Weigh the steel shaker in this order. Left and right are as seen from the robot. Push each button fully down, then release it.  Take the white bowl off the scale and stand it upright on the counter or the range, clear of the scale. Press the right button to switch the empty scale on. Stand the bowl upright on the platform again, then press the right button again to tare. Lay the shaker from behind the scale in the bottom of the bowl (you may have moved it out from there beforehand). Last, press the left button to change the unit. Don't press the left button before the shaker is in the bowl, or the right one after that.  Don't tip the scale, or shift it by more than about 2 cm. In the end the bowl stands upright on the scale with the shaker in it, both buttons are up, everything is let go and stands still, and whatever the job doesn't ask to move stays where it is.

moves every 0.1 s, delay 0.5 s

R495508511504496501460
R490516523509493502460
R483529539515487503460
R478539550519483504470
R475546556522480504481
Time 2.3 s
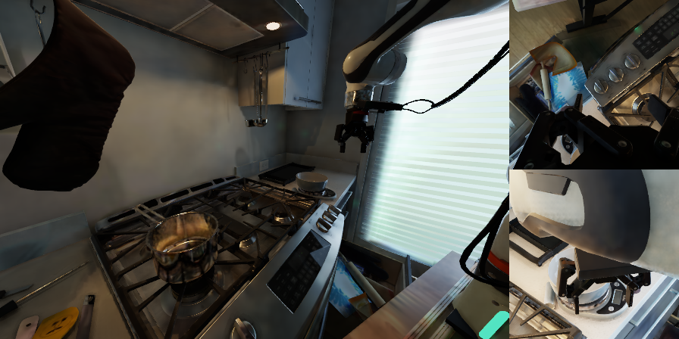C516 R593532411499599485402496482089e622433310

R473548559523479503492
R472549559523478504500
R471549559523478504500
R470549557523479504500
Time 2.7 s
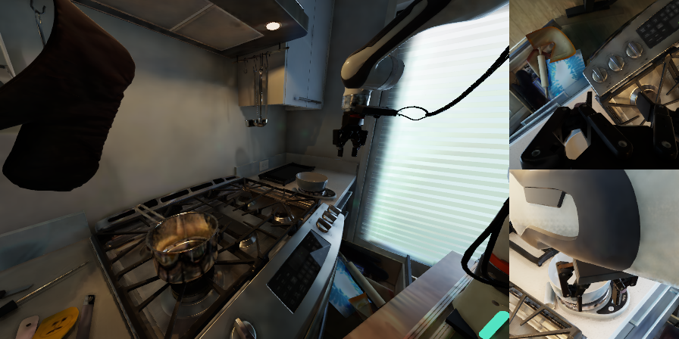C516 R590537419497600495403496475059e622433312

R470550556523480504500
R475543546519483503500
R479536538516486502500
R487521528510491501500
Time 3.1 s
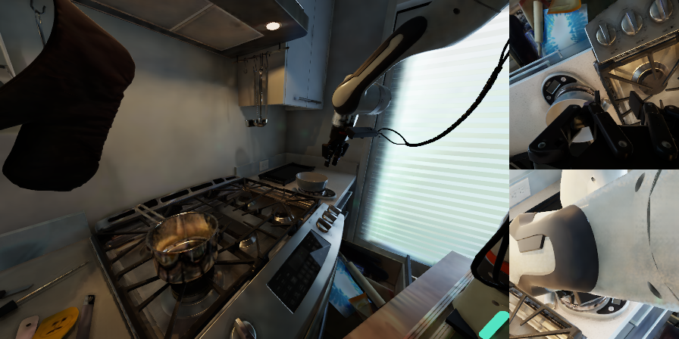C516 R582550436491598518411501455045e617434323

R493508522506495500500
R498499517504497500500
R499495513503498501500
R499495510
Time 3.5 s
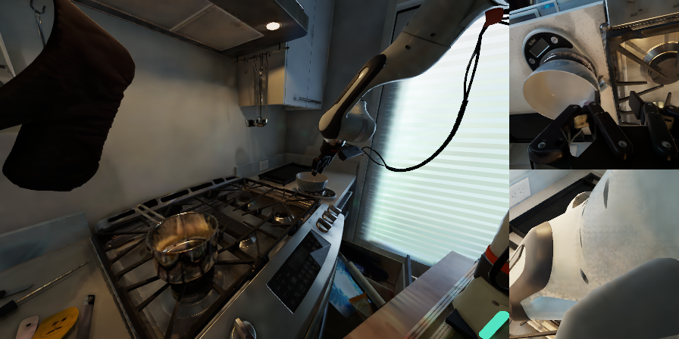C516 R573565449481591536421508439045e610439337

R499496509
R500498507
R500500505
R499501503
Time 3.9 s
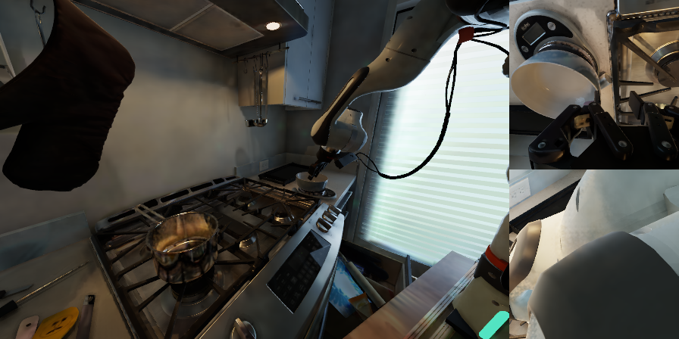C516 R571569453479589540424511435045e608442344

R499501501
hold
hold
hold
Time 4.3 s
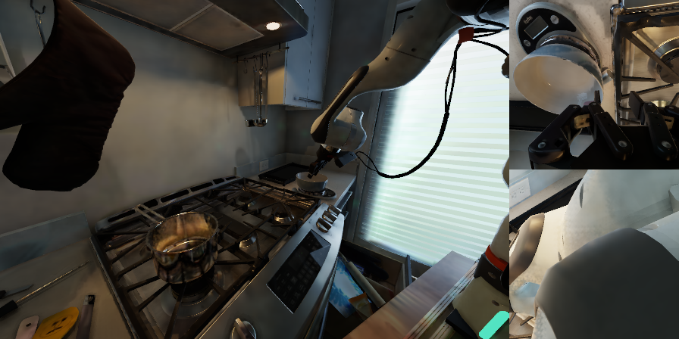C516 R571568455478589541425512435045e608442344

hold
R495506510
R490513520
R486521528
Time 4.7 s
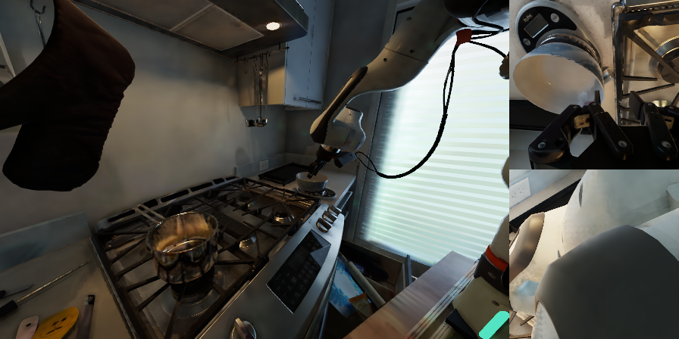C516 R571568456478588541425512435045e608443345

R483528533
R484532531
R485534527
R487531522
R489527518
R491517512
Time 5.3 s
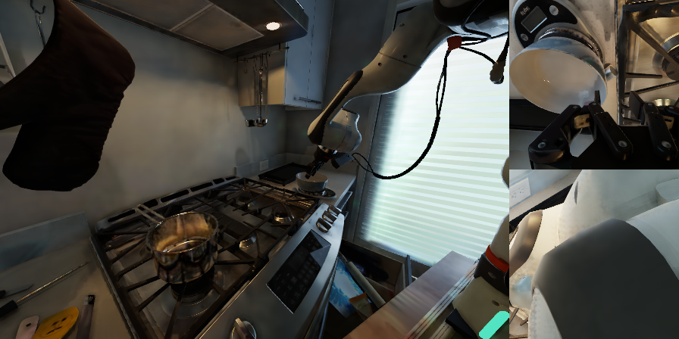C516 R569571460478588541425511435045e607445349

R494509508
R496502505
R497499503
R497498502
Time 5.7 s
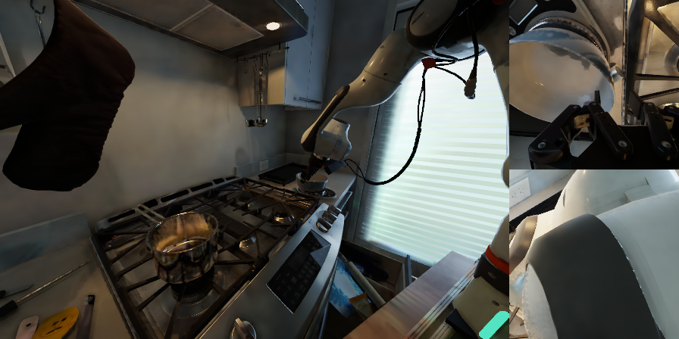C516 R565581467478589541425511435045e604452359

R498499501
R498499500500500499460
R499500500500501499460
R500500500500501499460
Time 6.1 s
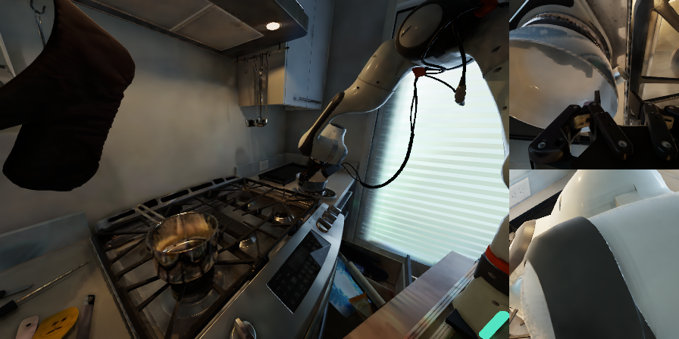C516 R565584469478588541425511435045e603455362

R501500500500501499470
R501500500500501500480
R501500500500501500491
R501500500500500500495
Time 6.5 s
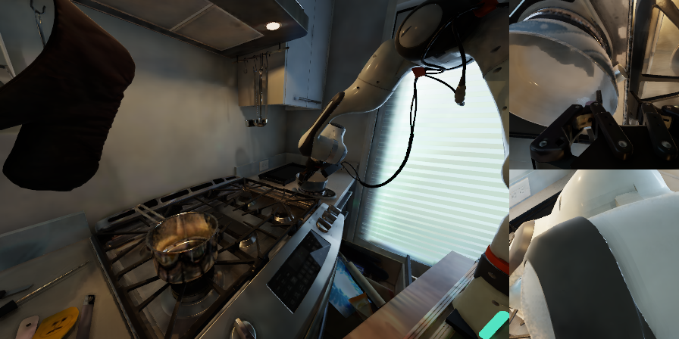C516 R564583469478588541425512434035e603455362

R501500500500500500495
R501500499500500500495
hold
hold
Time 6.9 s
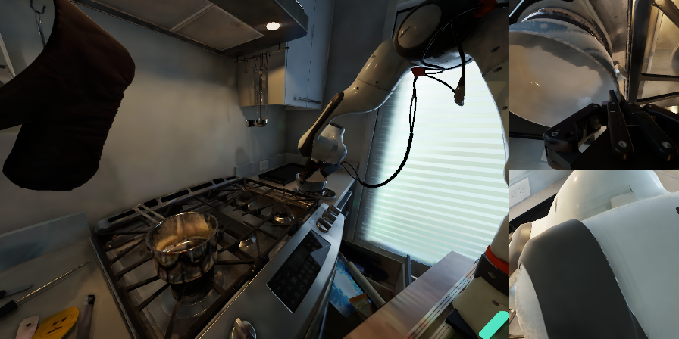C516 R564583469478588541425512435005e602455362

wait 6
R504486507
R507472514
R516471535
R521475551
R526483564
R529492572
R530501577
R529505580498498500495
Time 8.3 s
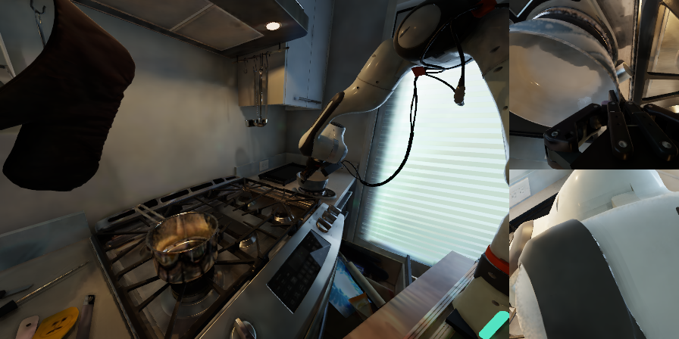C516 R566581472479588543424513436005e602455362

R527507582498497500495
R526506583499497500495
R522515576499497500495
R519524569500497500495
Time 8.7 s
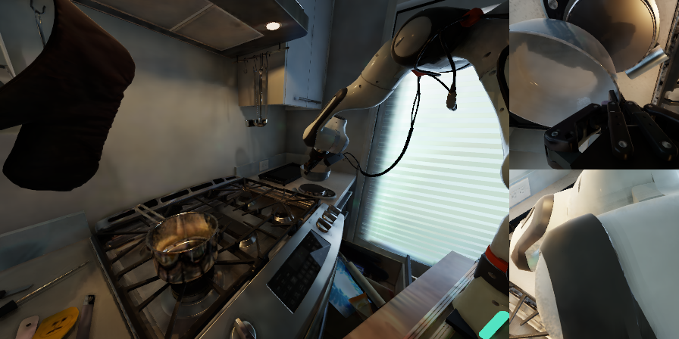C516 R575574488480588543423513437005e605458366

R511535550500497500495
R505542535500497500495
R499538522499497500495
R496529515499497501495
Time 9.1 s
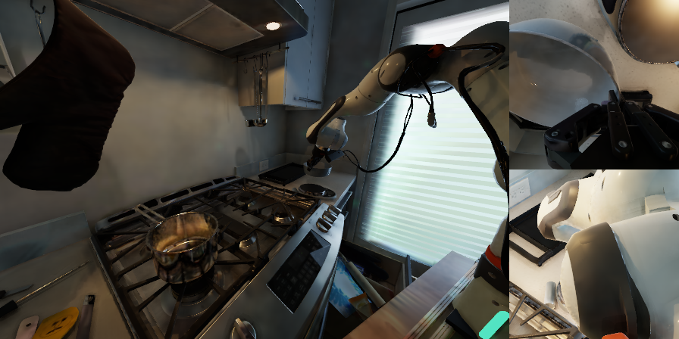C516 R585576508480588542423512437005e608470376

R496518512500497501495
R496510510500497501495
R497503509500497501495
R497499508500497501495
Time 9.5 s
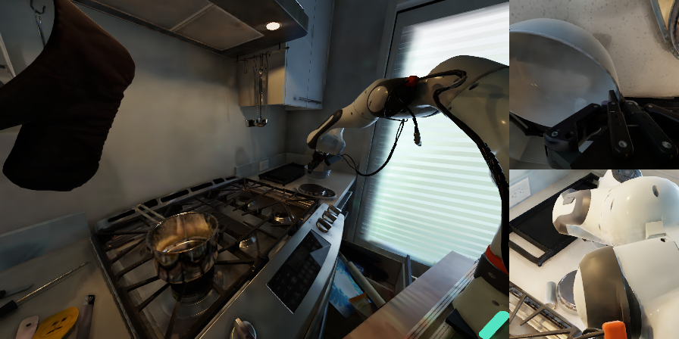C516 R590586520480589542423513437005e610485385

R497498506
R497498505
R498498504
R498498504
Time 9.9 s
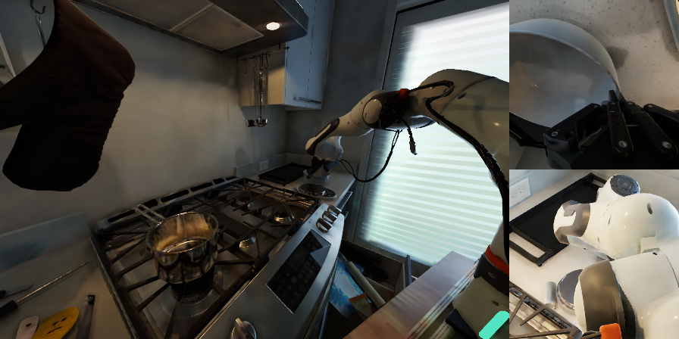C516 R590594522481589542423513437005e610492387

R498498503499498501538
R499499503500498501538
R499499501500499501535
R499501499500500500525
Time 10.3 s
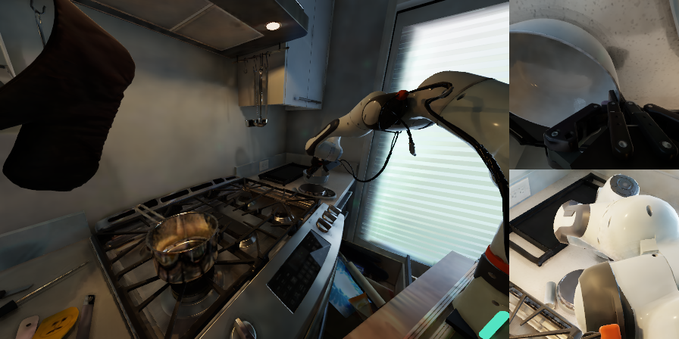C516 R590594523480589542423513437005e610493388

R499503498499500500515
R499502498499500500505
R499502498
hold
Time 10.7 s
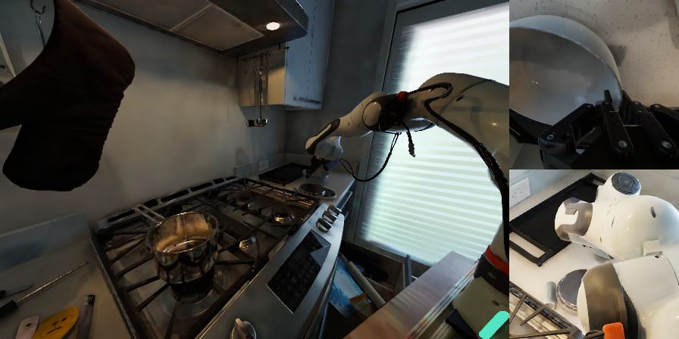C516 R589593524479588542425512435023e611494388

hold
hold
hold
hold
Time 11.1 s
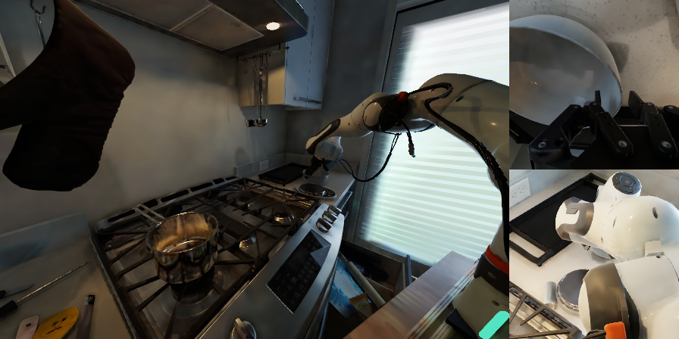C516 R589593524478589541425512435044e611495388

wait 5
R500484493501493498500
R500469487501485497500
R491464468501475495540
R483464448500468494540
R474477431500464493540
R467490420500462493532
R464500415500461492521
R465505414501461491512
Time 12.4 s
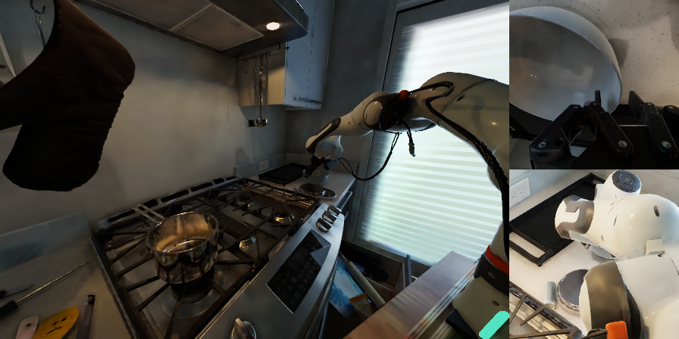C516 R588591524477588541430514430045e612493387

R467506416502462491500
R469506419503462492500
R475509433504467493500
R481512446504472494500
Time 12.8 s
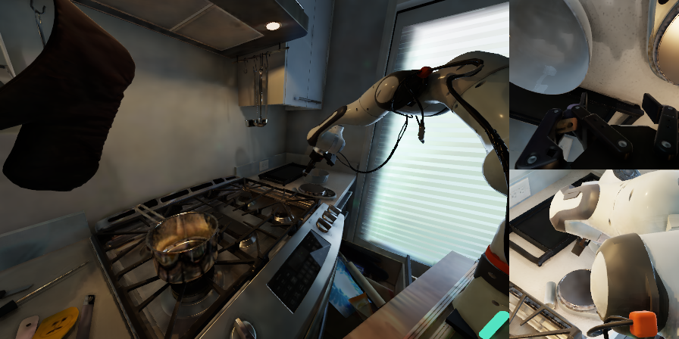C516 R579585511469589532459518411082e615480383

R492509465504482495500
R500504480504490497500
R505499489503495498500
R507496493503498499500
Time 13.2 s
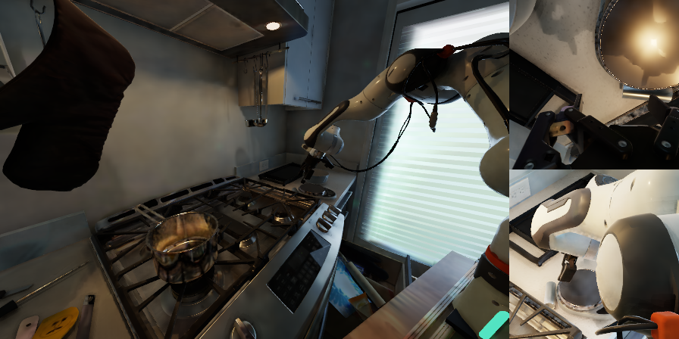C516 R566588489465592519497519402089e616471379

R506495494503499499500
R506495494503499499500
R504496494
R503497494
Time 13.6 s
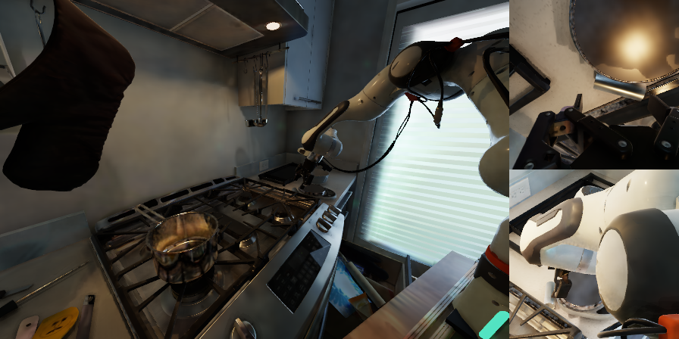C516 R561592480465593513516520403089e616469377

R501498496
hold
hold
R499501502
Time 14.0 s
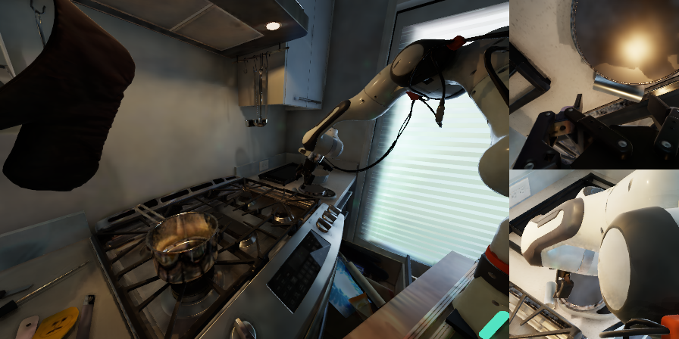C516 R562591479466593515517522404089e616468376

R499501502
R499501502
R499501502
R499501502
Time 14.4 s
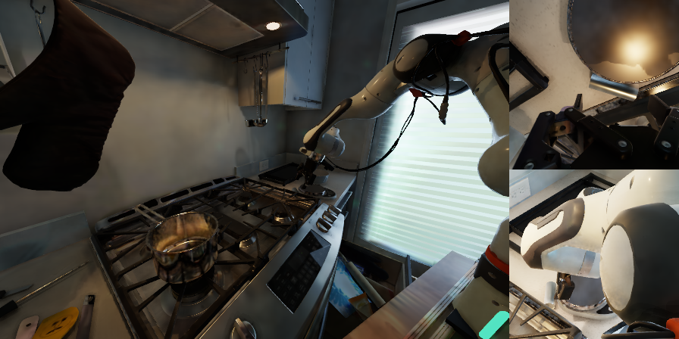C516 R562590478466593516518523404089e616466375

R499501502
R499501502
R499501503
R499501503
R499501503
R499501503
R499501502
R499501502
R499502502
R498510502
R497519502
R496523501
R495524501
R494521501
R493517502
R494511502
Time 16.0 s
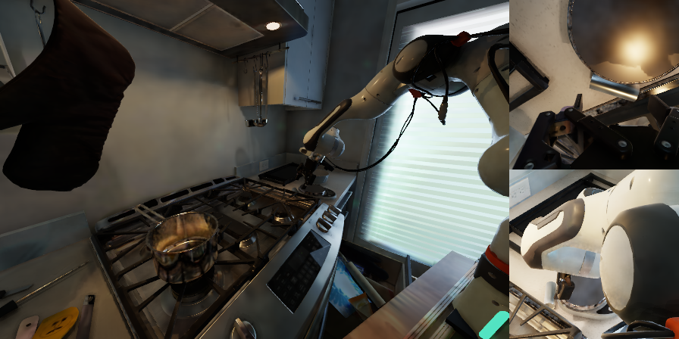C516 R562591478466593515518522404089e616467376

R496507502
R496504503
R496503504500499499500
R495502506499500499500
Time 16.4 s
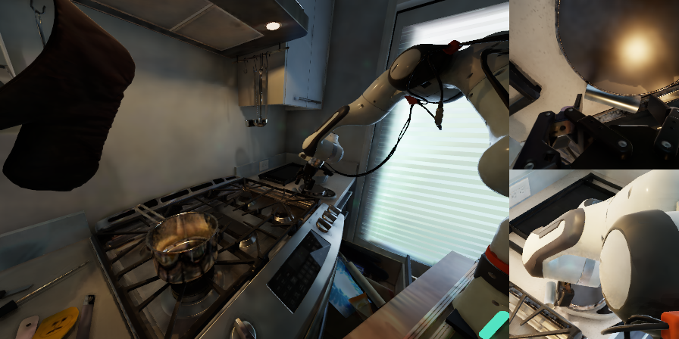C516 R562598478465593515516522404089e616471378

R494502507499501499500
R494504506496503498500
R495505505493505498500
R497507505490506497500
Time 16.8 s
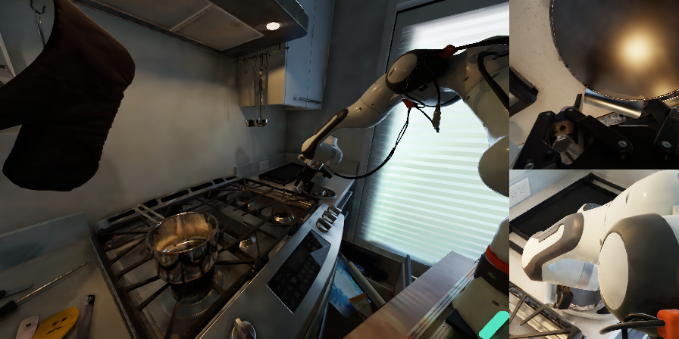C516 R561601478465593515516522404089e616473380

R499508505488507496500
R500507505489507496500
R500508505488507496500
R500509504486508497500
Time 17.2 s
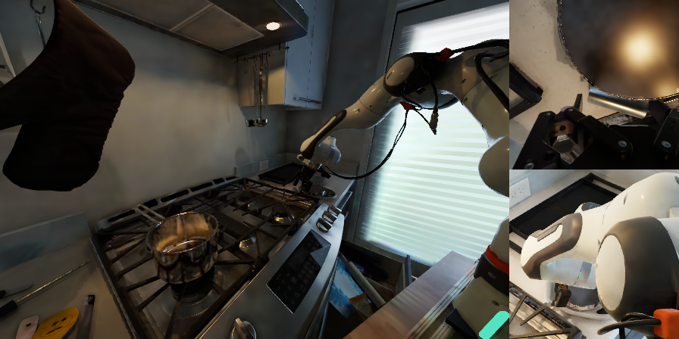C516 R560601480465592515514522403089e615475381

R500508503487507497500
R500506503491505497500
R500504502495502497500
R500502501496501497500
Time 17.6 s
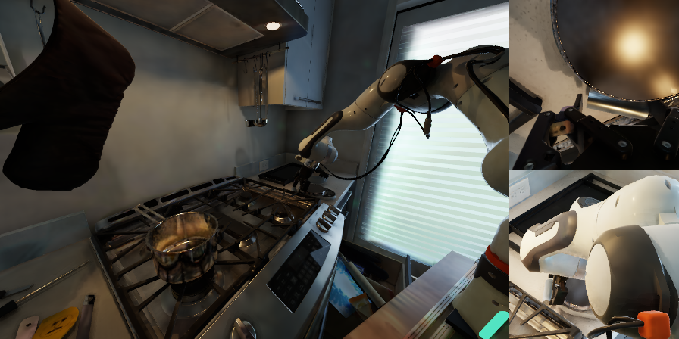C516 R559603482466594509508512401089e613478382

R500501499497500497500
R501499498497500497500
R500499498498500497500
hold
